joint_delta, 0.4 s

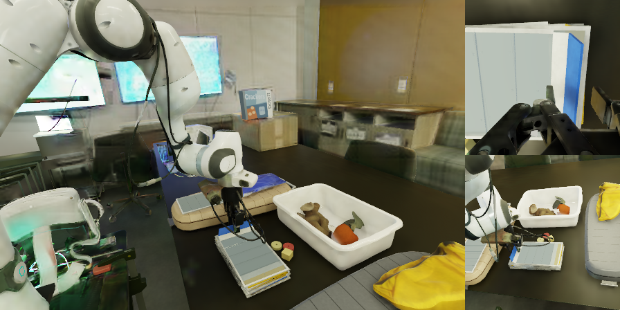R joints 11 42 9 -115 -16 157 32, 543 210 63, -1 -1 -100, 0 100 -1, 45. Camera 299 -452 546, 34 89 -29, 92 -38 -7

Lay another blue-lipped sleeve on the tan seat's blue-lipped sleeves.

R501509499509507504485501
